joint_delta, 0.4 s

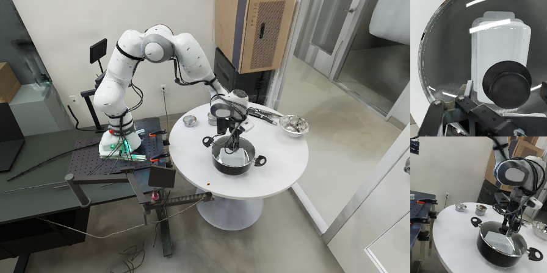R joints -11 34 -3 -118 2 152 -1, 574 -144 135, 0 -1 -100, 23 97 -1, 82. Camera 214 -983 1022, 17 72 -67, 97 -22 0

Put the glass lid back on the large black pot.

R500490500492500498500499
